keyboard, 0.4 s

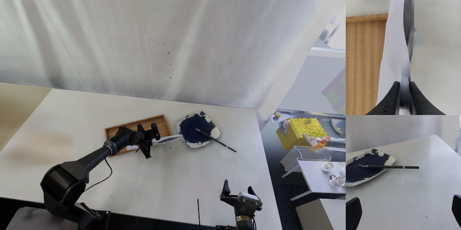R 305 766 231, 16 28 95, 97 15 -20, 100. L -90 766 437, 27 89 36, 33 27 -91, 8. Camera 922, 2 78 63, 100 -3 0

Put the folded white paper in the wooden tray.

L> a34 r2 w33 i1 x8
